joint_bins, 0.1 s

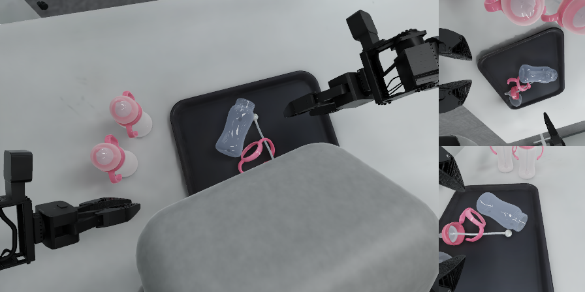R joints -25 -68 31 -107 -147 66 -40, 306 -176 144, -3 62 -79, 7 -78 -62, 92. L joints 63 58 61 -141 115 72 -2, 171 202 191, 9 -72 -69, -34 -67 66, 30. Camera 148 25 826, 17 -3 -98, -17 -99 0

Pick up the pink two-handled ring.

123 130 135 126 116 118 112 255 131 133 125 129 135 123 135 70
